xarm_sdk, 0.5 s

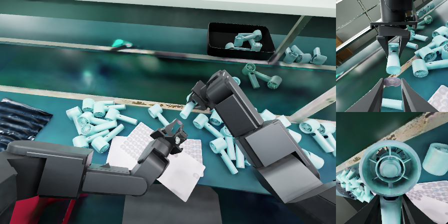R 548 -69 148, 11 46 -88, -53 -72 -44, 30. L 445 -8 176, 85 -49 -20, -52 -72 -45, 27. Base. Camera 217 26 657, 50 0 -87, 0 -100 0
right.set_servo_cartesian([548.3, -69.1, 147.9, -153.6, 9.4, -31.7])
right.set_gripper_position(258)
left.set_servo_cartesian([444.8, -8.3, 176.0, -113.5, -60.3, -99.0])
left.set_gripper_position(233)
base.move(0.0, 0.0, 0.0)

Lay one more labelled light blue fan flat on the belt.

right.set_servo_cartesian([551.0, -73.1, 150.7, -153.5, 8.8, -31.7])
right.set_gripper_position(0)
left.set_servo_cartesian([446.7, -9.8, 177.8, -112.8, -60.4, -99.7])
left.set_gripper_position(201)
base.move(0.0, 0.1, 0.0)
